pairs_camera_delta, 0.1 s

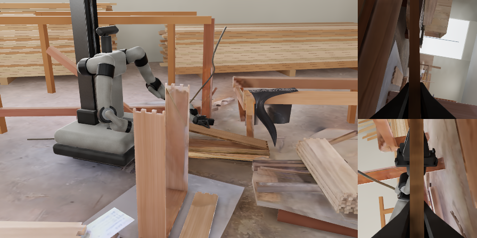R 21 52 1941, 61 -18 77, -17 92 36, 12. L 182 60 2000, 51 39 -76, 17 -92 -36, 12. Camera 901, 0 -94 -34

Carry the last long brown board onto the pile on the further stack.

R: position x=+5 y=-3 z=-1 rotation rx=+0.4 ry=-0.3 rz=+0.8 grip=-12 | L: position x=+4 y=+1 z=+2 rotation rx=+0.0 ry=-0.2 rz=+0.8 grip=-12
